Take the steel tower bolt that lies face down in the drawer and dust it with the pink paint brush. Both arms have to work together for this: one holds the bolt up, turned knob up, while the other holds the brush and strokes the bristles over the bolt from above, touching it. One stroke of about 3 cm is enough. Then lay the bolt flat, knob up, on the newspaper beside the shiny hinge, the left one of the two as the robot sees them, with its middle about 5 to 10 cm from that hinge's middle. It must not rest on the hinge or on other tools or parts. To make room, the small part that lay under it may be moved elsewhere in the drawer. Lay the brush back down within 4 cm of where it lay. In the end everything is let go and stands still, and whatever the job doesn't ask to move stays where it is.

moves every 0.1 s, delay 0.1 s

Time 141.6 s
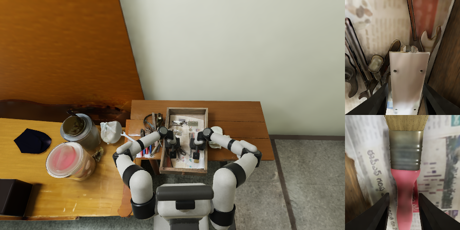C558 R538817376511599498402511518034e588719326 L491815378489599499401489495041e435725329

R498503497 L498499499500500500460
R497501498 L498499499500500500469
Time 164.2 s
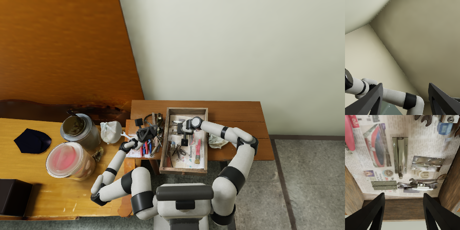C558 R515787395501596527400498509045e579700333 L470725372553416508429450450053e410743290

R505502497
R504502498
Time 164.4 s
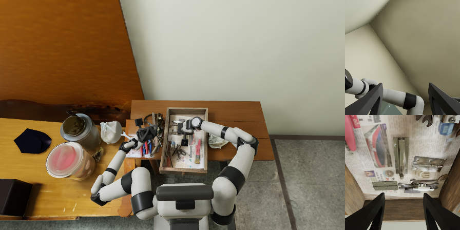C558 R516787395501596526400499509045e579700333 L470725372553416508429450450053e410743290

R502501499
hold
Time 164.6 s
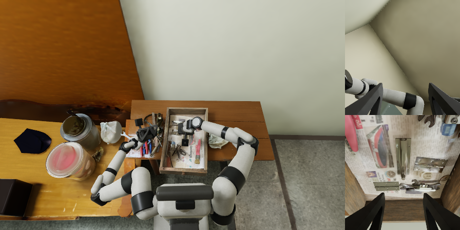C558 R517787395502597526400499510045e580700333 L470725372553416508429450450053e410743290

hold
hold
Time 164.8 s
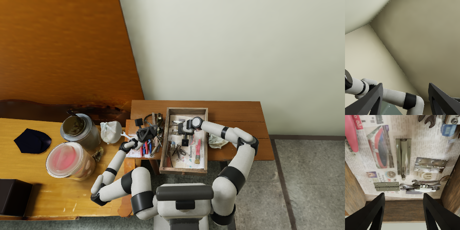C558 R517787395502597526400500510045e580700333 L470725372553416508429450450053e410743290

hold
hold
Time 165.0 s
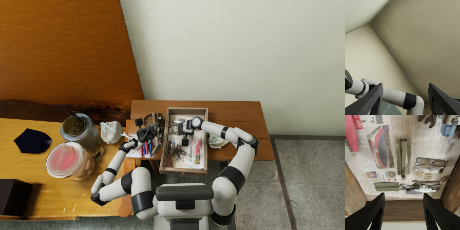C558 R517787395502597526400500510045e580700333 L470725372553416508429450450053e410743290

hold
hold
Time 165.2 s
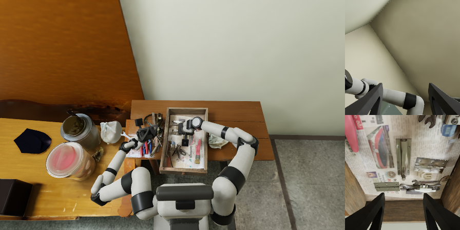C558 R517787395502597526400500510045e580700333 L470725372553416508429450450053e410743290

hold
hold
